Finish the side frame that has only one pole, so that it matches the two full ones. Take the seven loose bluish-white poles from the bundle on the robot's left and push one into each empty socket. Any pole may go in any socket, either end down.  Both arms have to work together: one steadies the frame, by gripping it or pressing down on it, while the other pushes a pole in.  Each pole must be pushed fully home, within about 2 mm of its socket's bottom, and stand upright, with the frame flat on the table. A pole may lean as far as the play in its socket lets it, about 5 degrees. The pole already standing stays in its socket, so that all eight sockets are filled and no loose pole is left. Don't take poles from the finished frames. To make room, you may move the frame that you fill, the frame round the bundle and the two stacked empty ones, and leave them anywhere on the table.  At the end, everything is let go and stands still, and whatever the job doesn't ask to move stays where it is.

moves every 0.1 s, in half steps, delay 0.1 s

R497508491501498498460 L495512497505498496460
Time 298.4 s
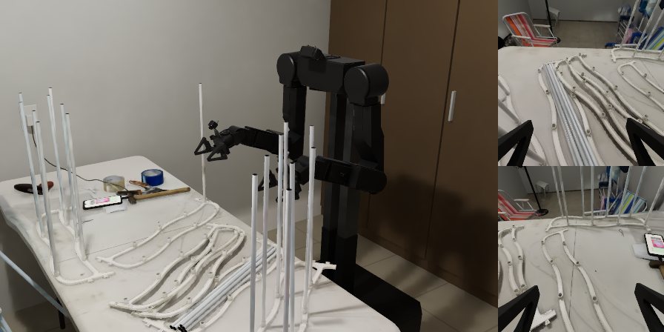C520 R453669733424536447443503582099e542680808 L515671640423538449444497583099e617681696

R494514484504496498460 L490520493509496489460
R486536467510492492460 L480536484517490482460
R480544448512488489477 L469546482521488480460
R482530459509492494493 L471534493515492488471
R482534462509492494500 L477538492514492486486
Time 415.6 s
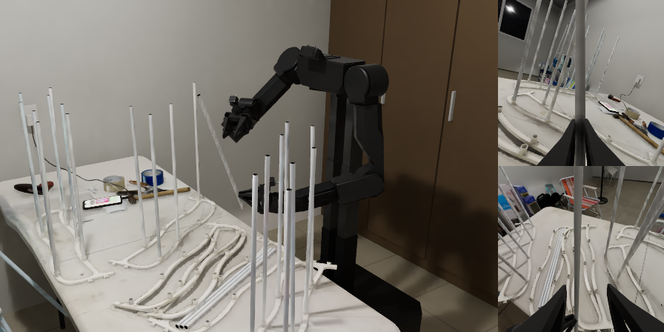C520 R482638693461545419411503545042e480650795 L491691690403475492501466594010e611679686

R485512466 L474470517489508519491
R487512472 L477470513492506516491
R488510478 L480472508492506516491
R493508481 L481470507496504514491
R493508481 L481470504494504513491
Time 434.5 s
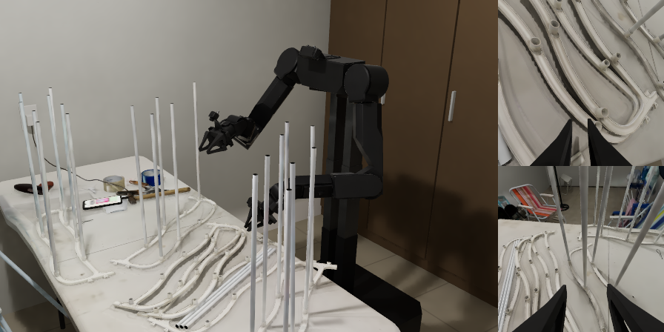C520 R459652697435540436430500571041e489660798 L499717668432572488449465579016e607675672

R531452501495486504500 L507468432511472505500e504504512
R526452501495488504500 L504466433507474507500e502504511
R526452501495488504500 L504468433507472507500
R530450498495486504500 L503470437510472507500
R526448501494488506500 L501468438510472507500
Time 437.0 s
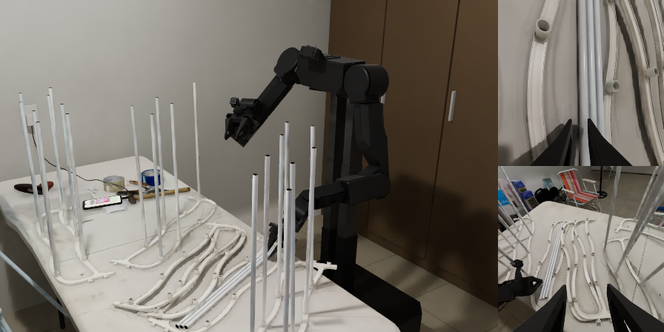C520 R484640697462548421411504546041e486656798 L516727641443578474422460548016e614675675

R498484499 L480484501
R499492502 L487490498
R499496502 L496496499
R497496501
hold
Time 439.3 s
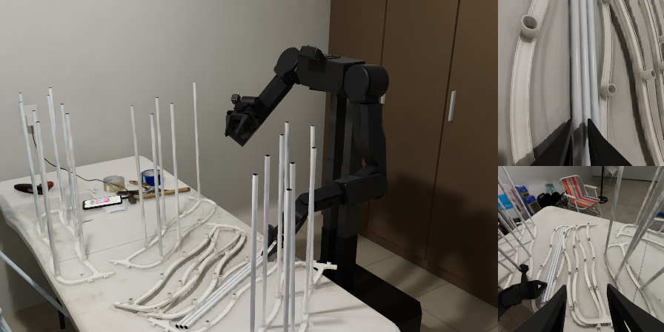C520 R484637697462545420411504545041e485656797 L513729641440575473424457548016e612676676

L515518510
L512514508
L507508504
L502502501
hold
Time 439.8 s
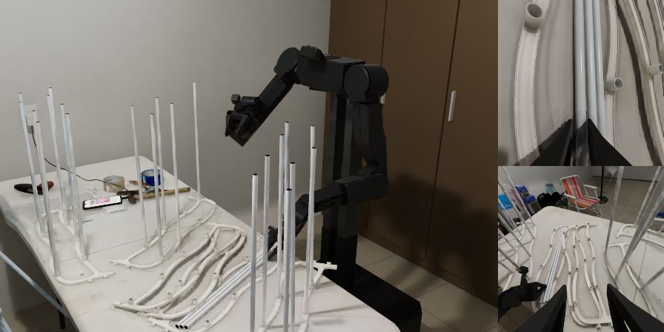C520 R484637697462545420411504545041e485656797 L514731642441576473423457548016e613676677

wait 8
L502502501500500500484
L502502501500500500484
L502502501500500500491
L502502501500500500491
L502502501500500500491
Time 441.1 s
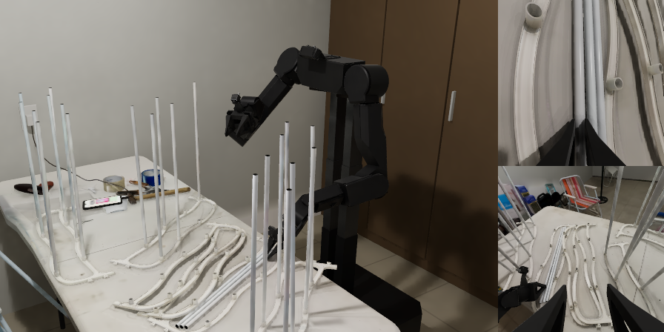C520 R484637697462545420411504545041e485656797 L514731642441576473423457548010e613676677

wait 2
L501492498
L499484494
L494468491
L493456486
L490436483
L488422485492502504491
L485408490488504511491
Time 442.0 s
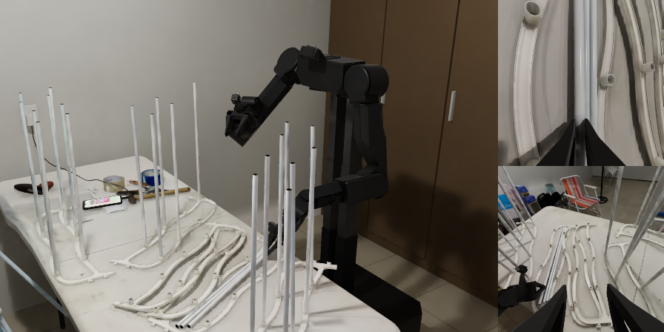C520 R484637697462545420411504545041e485656797 L514726644443579476422457545010e614676677

L482402498484506516491
L489420502485506512491
L486428514484510516491
L481424518479510520491
L486434517482508517491
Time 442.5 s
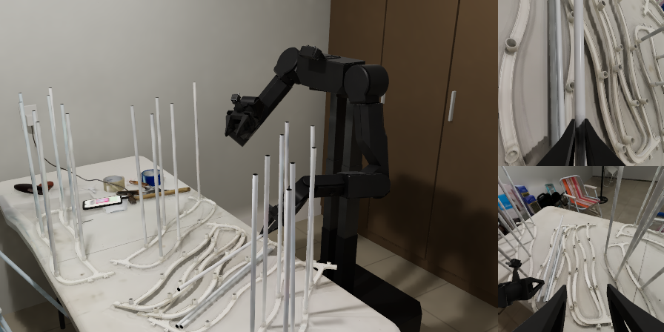C520 R484637697462545420411504545041e485656797 L510710648434570473429452551010e615676678

L478442526483512522491
L468442534478514529491
L468450544477514530491e510508528
L467454550477514530491e507508529
L466464554482512531491
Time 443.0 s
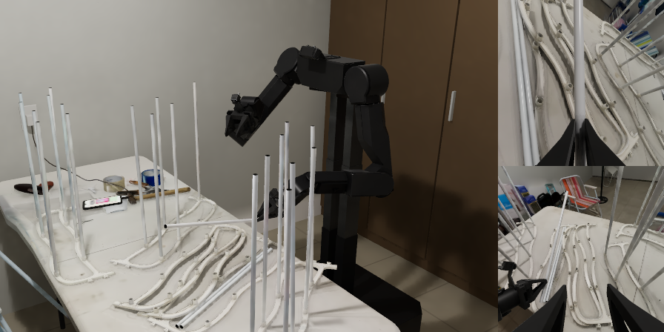C520 R484637697462545420411504545041e485656797 L504699655418548470445448566010e619677681

L467466553480514530491
L471476550479514527491
L473486552479514527491
L473490554481514525491
L473490554481514525491
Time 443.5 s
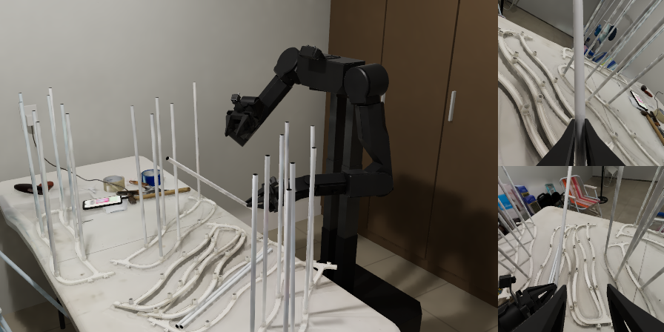C520 R484637697462545420411504545041e485656797 L497690666406520473467448579010e620678685

L474488557481514525491
Re492492502 L473488554481514525491
Re492492502 L472488553479514527491
L467482550478514529491
R493510486 L465486549478514529491
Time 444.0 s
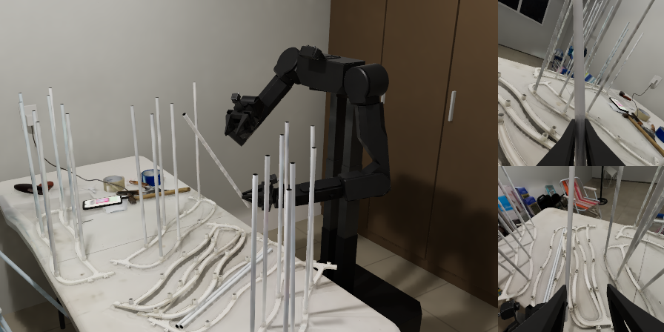C520 R484636696461544419411503545041e484655797 L493688682402489484490457590010e616679686

R485516468 L469490549478514529491
R486514474 L477500530487510515491
R488512471 L481502521489508509491
R492510466 L483494518487506513491
R488512463 L478492522487506513491
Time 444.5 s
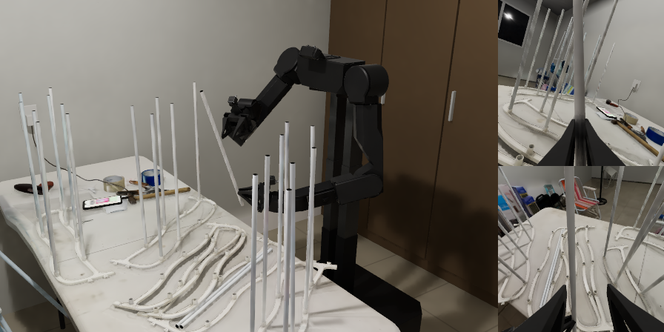C520 R481638692461544420411503545041e484655795 L490688690405470494504467594010e610679684

R491510470 L481488518491506511491
R494508477 L483490515492506509491
R496506481 L486488510492506509491
R499506480 L483490510493504507491
R499506480 L485486512492504509491
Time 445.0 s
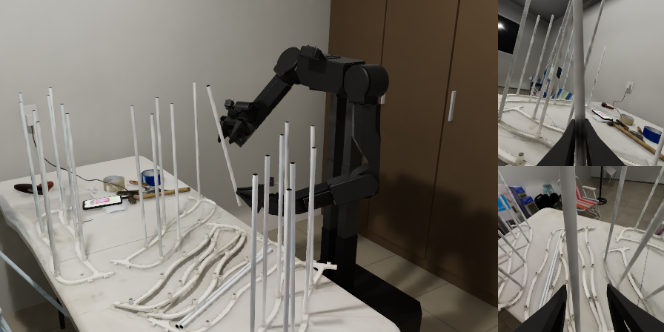C520 R478640687460545420411503545041e484654791 L488689694407464498509472596010e606679684

R497506479 L484486513492506509491
R499504480 L483486510492506509491
R500504486 L485486504494504506491
R504502491 L487486506495502504491
R504502493 L489486505495502504491
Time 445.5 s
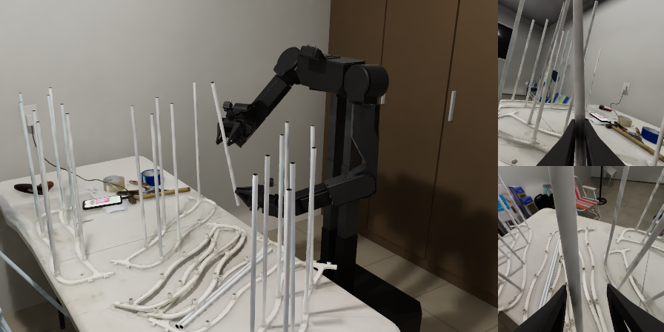C520 R477641684460545420411503546041e483654789 L488689696408460500511475596010e603679683

R504500493 L489486505495502504491
R504500493 L490486501495502504491
R504500493 L490486501
R503500495 L491488499
L494492501
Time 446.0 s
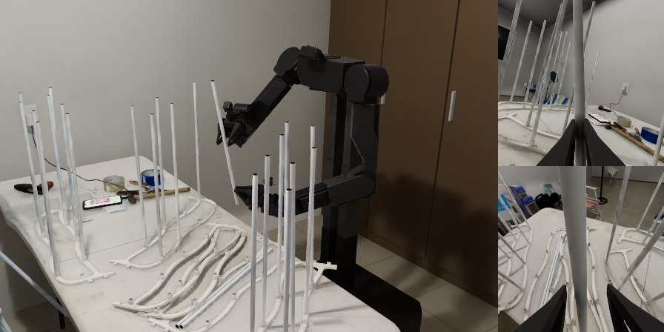C520 R477641684461545420411503545041e483654789 L487688696409459502512476596010e603679683

hold
hold
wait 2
R499500497500500500460
R502500494502498501460
R501500496502498501474
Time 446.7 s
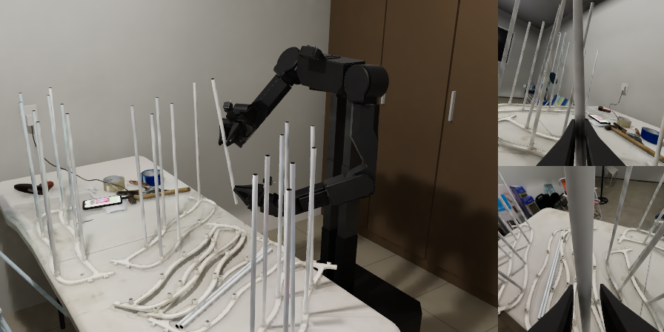C520 R478641683461545420411503545019e483654788 L486687696409459502513477596010e602679683

R498500499500500500491
R500502500500500500491
R500502500500500500491
L500500500500500500514
L500500500500500500514
L500500500500500500512
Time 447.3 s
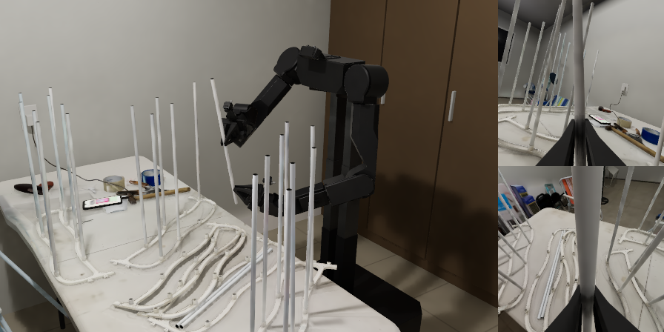C520 R478641683462545419410503544010e483654788 L486687696409459502513477597016e602679683

hold
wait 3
L506502499
L510504499
R499498502 L521516502499500497500
R495498504499502502491 L534526503497500493500
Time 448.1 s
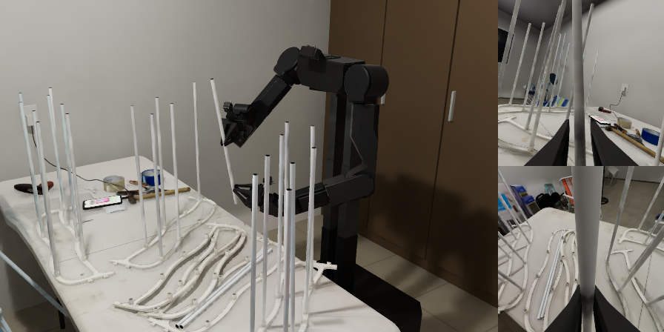C520 R477641683461545420410503544010e483654788 L486687696409458502513477597022e602679683

R476500522492512502491 L524538514491502484500
R456500540487522501491 L512544522487504477500
R445504557486528500491 L500538522486504478500
R437502561484528502491 L496530517486502481500
R449504550489522502491 L497522512488502485500
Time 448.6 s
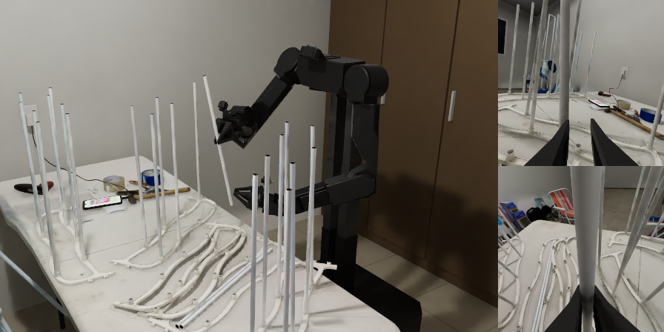C520 R471641687452538421416507554010e486656792 L486693701405470506512483598022e603679684

R447510544494522498491 L493516514489502488500
R437512540493526496491 L490518515488502485500
R430516540494528494491e520516513 L488514518490502486500
R428528536498526492491e519516508 L482508519489502488500
R426528532497528491491 L477506523489504488500
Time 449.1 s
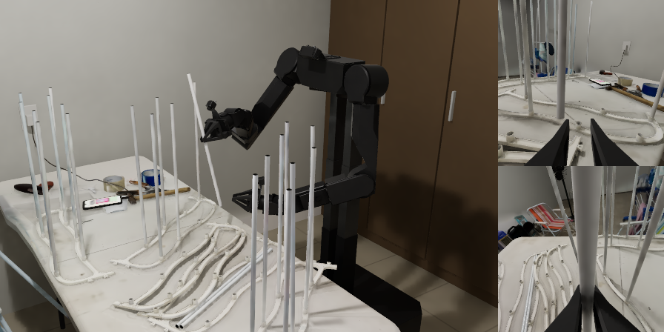C520 R456642698437533430430515570010e490660798 L484701705401488511512493599022e602679684

R429528527495526489491 L477506523489504488500
R428532524499526487491 L477512523488502485500
R428538524502526487491 L478518526488502482500
R429534520502524487491 L478518529488504482500
R428530521499524487491 L472524532484504477500
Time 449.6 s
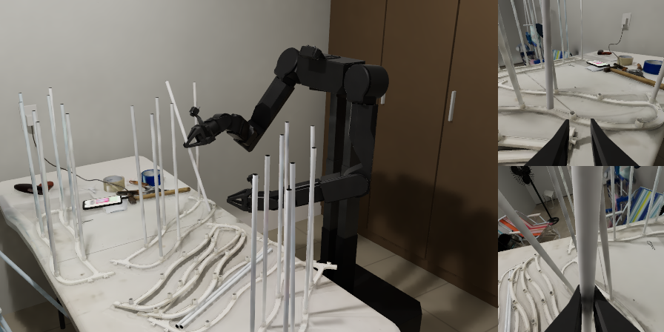C520 R442649703427537443447522582010e492662796 L479705711401503513513501599022e598679685

R427526526499526490491 L468532534480504472500
R453522519500516493491 L476520525490504483500
R479518517501506498491 L478522526488504482500
R492516523 L476542525480502472500
R495518528500504500491 L467542538478504471500
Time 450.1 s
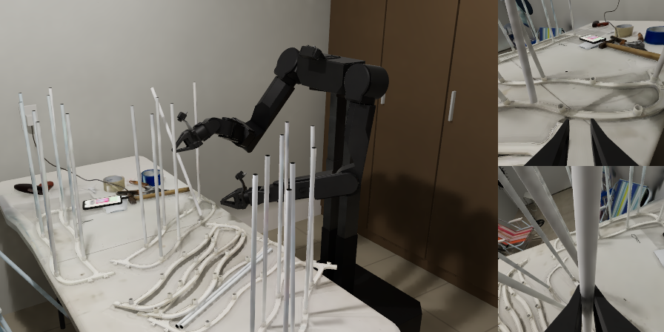C520 R430655707422542453461525588010e492662794 L473711718404525515518512598022e590678687

R500520529e520514521 L465532542482506473500
R497508522 L478524526488504482500
R495500518 L485526512488502485500
R497498512 L492534509488502482500
R498498511 L488526514491502484500
